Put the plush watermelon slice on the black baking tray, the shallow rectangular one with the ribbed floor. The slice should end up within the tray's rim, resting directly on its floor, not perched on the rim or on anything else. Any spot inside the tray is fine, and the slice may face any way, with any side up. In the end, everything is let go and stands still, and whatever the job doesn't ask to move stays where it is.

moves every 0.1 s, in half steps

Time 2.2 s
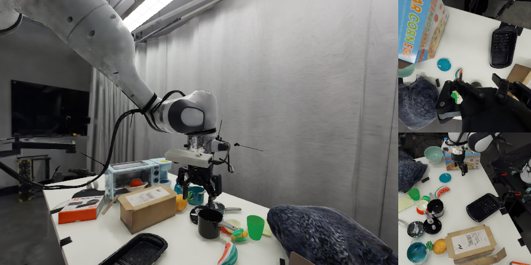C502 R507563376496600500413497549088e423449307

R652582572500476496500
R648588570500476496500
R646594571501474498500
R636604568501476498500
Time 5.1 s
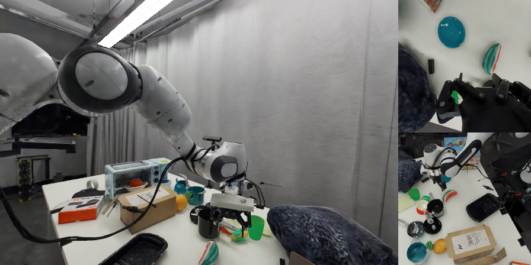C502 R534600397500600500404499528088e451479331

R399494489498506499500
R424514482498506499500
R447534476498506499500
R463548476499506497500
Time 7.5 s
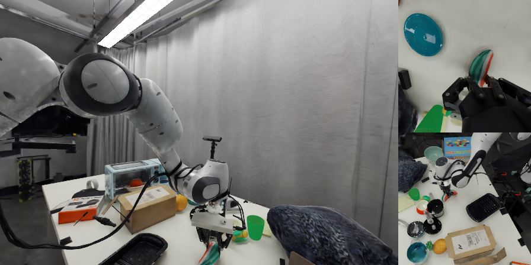C502 R521617396499600500405499531040e450481334

R498498495
R501498494
R501496494
R501496494
R501496494
R500496496
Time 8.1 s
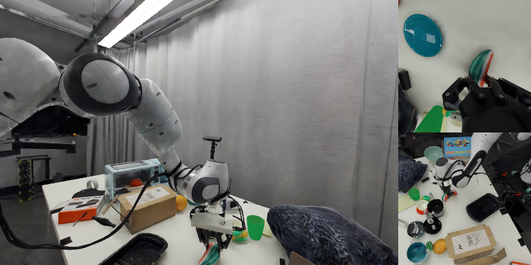C502 R521617396500600500405500531040e450481334

R500496496
R501496498
hold
R500480500
R500464500
R488424501
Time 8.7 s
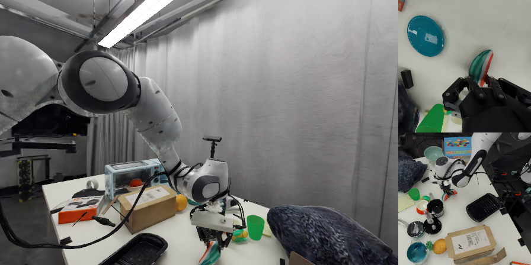C502 R522616395500600500405500531040e449480334

R477388497
R429388489
R385402482498502504490
R347438473498504504490
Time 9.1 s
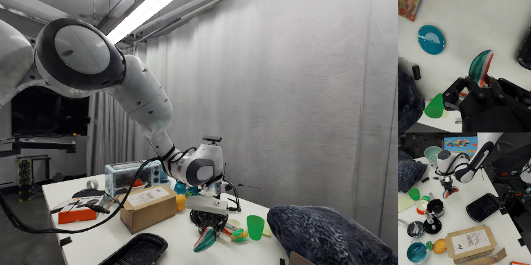C502 R514601396501600501405501531040e442469329

R327468467498504504490
R325486467
R329494468500504500490
R334492470
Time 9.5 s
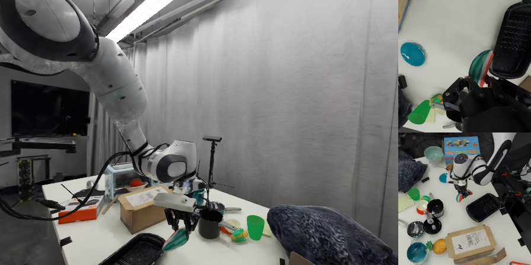C502 R489600392500600499406500533040e430458325

R337488474503504499490
R340488478503504499490
R343488480503506499490
R368508484
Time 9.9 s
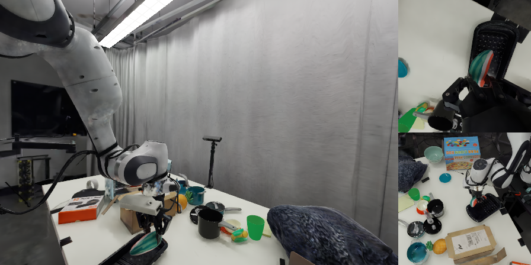C502 R464601388499600498406500535040e421453321

R394526491
R438534497
R473536504
R498522512
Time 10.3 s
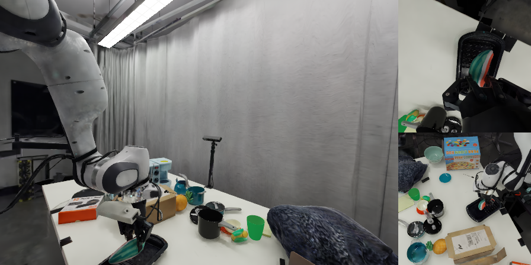C502 R452605385500600499407500536039e417451320

R510514519
R511508522
R513506523
R513504523
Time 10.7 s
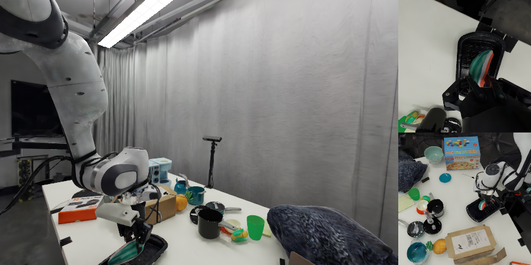C502 R452606385500600499407500536039e418452321

R511504522
R511504522
R510504519
R509504514
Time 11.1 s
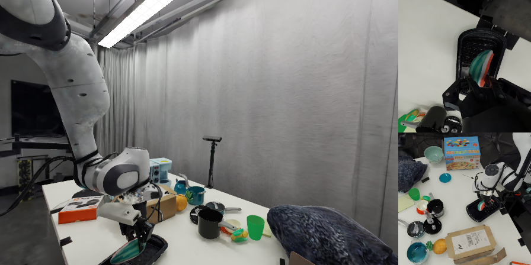C502 R453606387500600500407500536039e418452322

R505504507
hold
hold
R496498498
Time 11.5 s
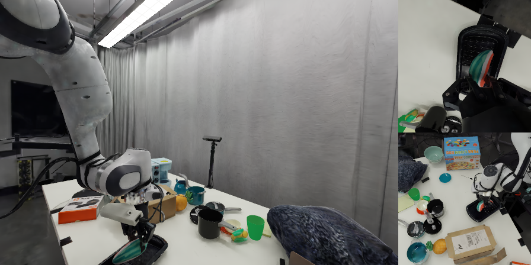C502 R453607388500600500407500536039e419453323

R497496496
R497496496
R497496496
R497496496
R497496496
R497496496
R497496496
R497496496
R497496496
R497496496
R497496496
R497496496
R497496496
R497498496
R497500496
hold
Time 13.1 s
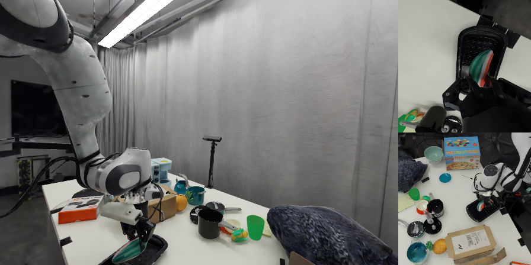C502 R453607388500600500407500536039e419453322

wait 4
R502506501
R501512503
R501518503
R503524504
R503528506
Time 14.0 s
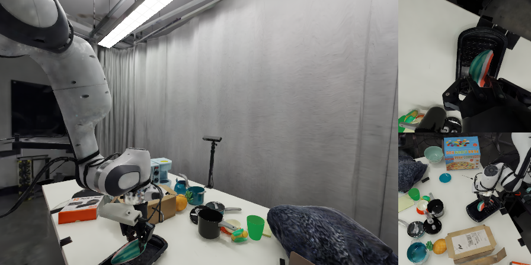C502 R453607387500600499407500536039e419453322

R505534507
R506534510
R507536513
R508536515
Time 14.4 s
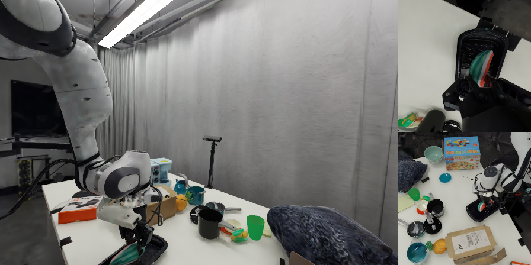C502 R452609386499600498407500536039e420454323

R509538516
R511540517
R511540517
R510540519
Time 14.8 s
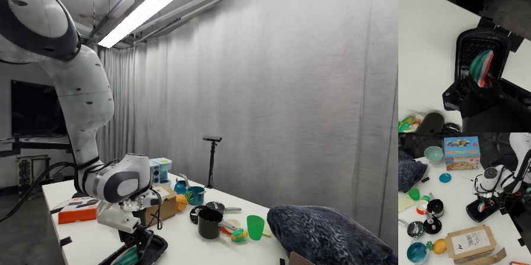C502 R452612385499600498407500536039e421455325

R512540520
R514540521
R514540521
R514540521
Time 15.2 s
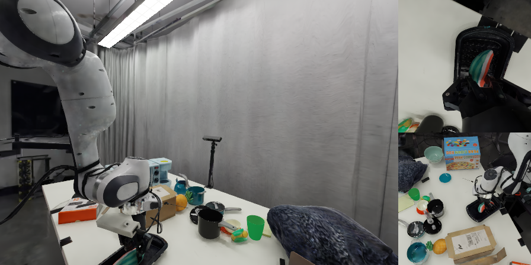C502 R452615385499600498407500536039e422457327

R514542521
R514542521
R514542521
R514544521
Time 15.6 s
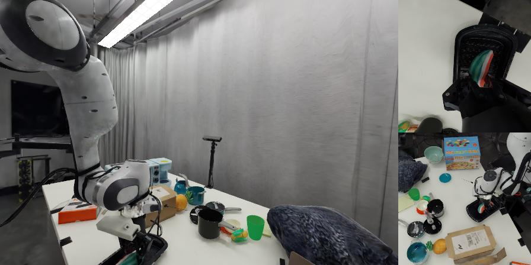C502 R452617385499600498407500536039e423458329

R500500500500500500490
hold
hold
hold
R498502499500500500526
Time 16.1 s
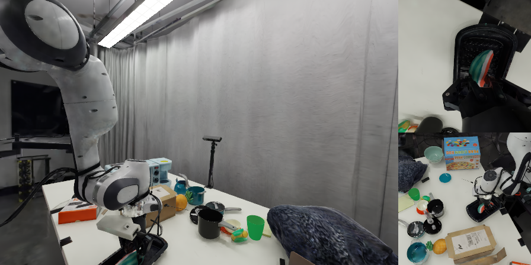C502 R452617386499600499407500536039e423458329

R498500499500500500526
R498496499500500500526
R500492500500500500520
R500464500500500500515
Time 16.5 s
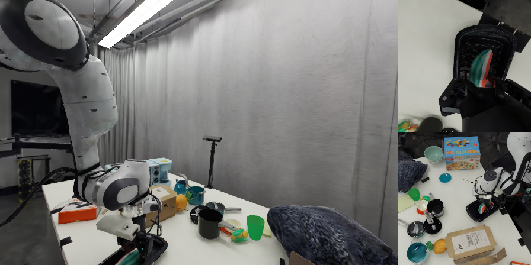C502 R451617385499600498407500536065e422457328

R502436501500500500506
R502402501500500500522
R502376501500500500518
R501372498503500499515
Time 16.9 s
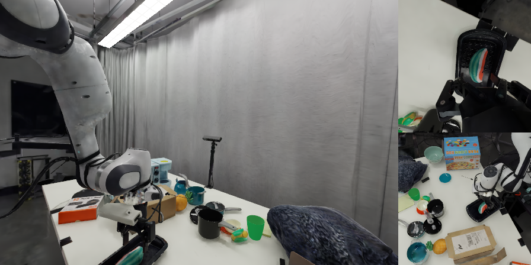C502 R452605386499600497407500536085e418452321

R499378497503500499506
R497416494
R497454494
R496484495
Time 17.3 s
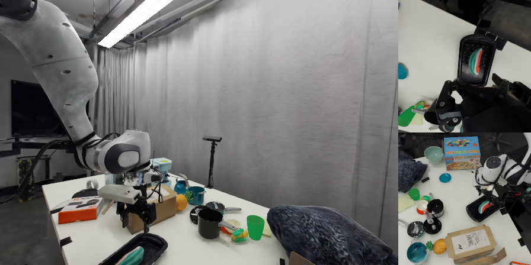C502 R452592386500600498406500535088e413447311

hold
R500506500
R503504504
R503502506
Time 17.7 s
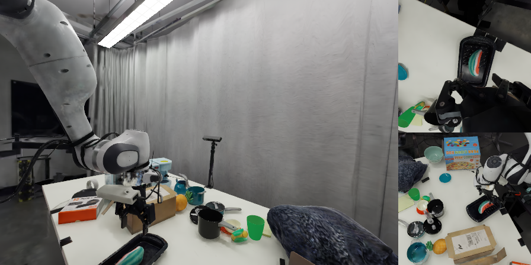C502 R452592385500600498406500535088e412446310

R503502506
R503502506
R501502507
R501502507
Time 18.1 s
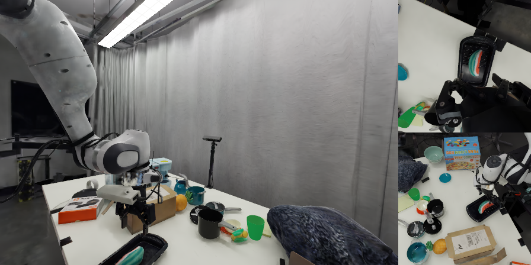C502 R452592385499600498407500536088e412446310

R501502507
R503502506
R503502506
R503502506
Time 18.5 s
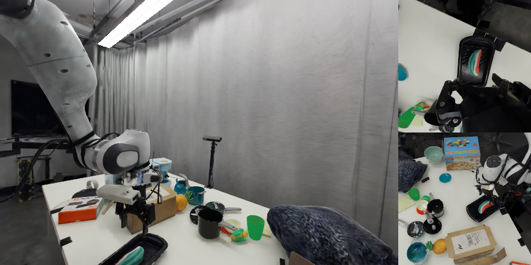C502 R451592385499600498407500536088e412446310

R503502506
R503502504
R501502503
hold
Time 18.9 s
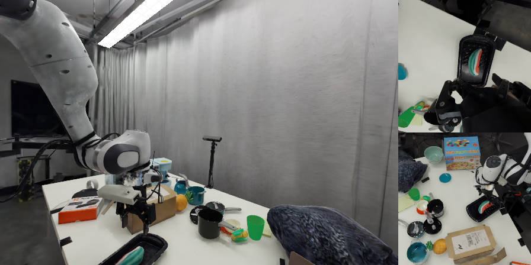C502 R452592386499600498407500536088e413446311

hold
hold
hold
hold
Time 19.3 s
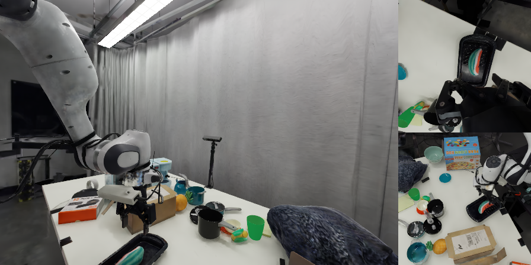C502 R452592386499600498407500536088e413447311

hold
hold
hold
hold
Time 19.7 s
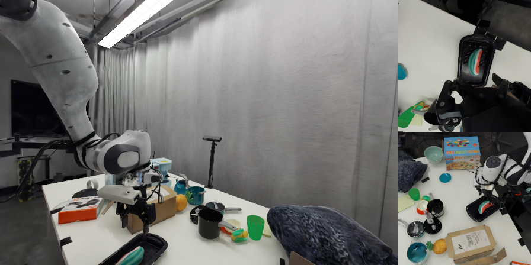C502 R452592386499600498407500536088e413447311

hold
hold
hold
hold
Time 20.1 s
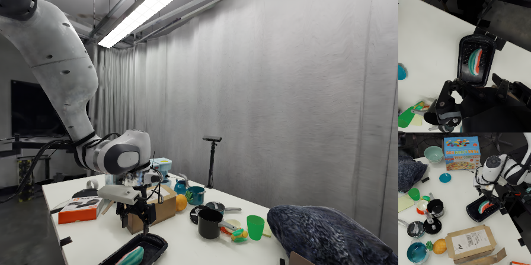C502 R452592386499600498407500536088e413447311

done
